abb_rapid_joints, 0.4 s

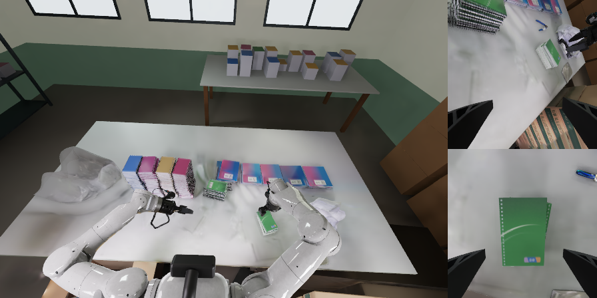R joints 40 -46 -74 -85 107 54 17, 430 -364 160, 0 1 -100, 38 -93 -1, 88. L joints 35 -17 -30 -111 -129 56 6, 382 108 244, 12 -78 -62, -36 -61 70, 89. Camera -57 -70 1206, 69 0 -72, 3 -100 3
T_ROB_R: MoveAbsJ [40.0,-46.1,-74.0,-85.4,107.3,53.8,17.4], vmax, fine, tool0;
T_ROB_R: g_MoveTo 88.4;
T_ROB_L: MoveAbsJ [35.3,-17.3,-30.4,-110.8,-129.1,56.1,5.9], vmax, fine, tool0;
T_ROB_L: g_MoveTo 89.1;

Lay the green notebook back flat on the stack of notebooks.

T_ROB_R: MoveAbsJ [40.4,-47.1,-75.4,-85.4,107.7,53.1,18.1], vmax, fine, tool0;
T_ROB_R: g_MoveTo 89.8;
T_ROB_L: g_MoveTo 89.8;
